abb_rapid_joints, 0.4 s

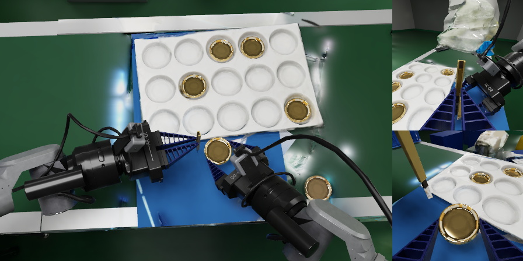R joints -9 -48 47 -110 8 14 -48, 368 -79 64, 68 59 -43, 66 -75 0, 65. L joints -42 58 -71 -97 20 -28 57, 358 -17 188, 28 -96 -8, -95 -29 7, 10. Camera 163 -17 879, 30 -1 -95, 0 -100 1
T_ROB_R: MoveAbsJ [-8.7,-48.5,46.9,-110.1,7.8,14.0,-47.9], vmax, fine, tool0;
T_ROB_R: g_MoveTo 65.0;
T_ROB_L: MoveAbsJ [-41.5,57.5,-71.4,-97.3,20.1,-27.6,56.8], vmax, fine, tool0;
T_ROB_L: g_MoveTo 10.2;

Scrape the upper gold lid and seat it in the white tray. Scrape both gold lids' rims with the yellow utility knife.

T_ROB_R: MoveAbsJ [-14.6,-53.1,43.3,-100.4,0.6,9.8,-43.1], vmax, fine, tool0;
T_ROB_R: g_MoveTo 24.0;
T_ROB_L: MoveAbsJ [-43.0,59.9,-72.5,-87.8,18.0,-39.1,55.1], vmax, fine, tool0;
T_ROB_L: g_MoveTo 0.0;
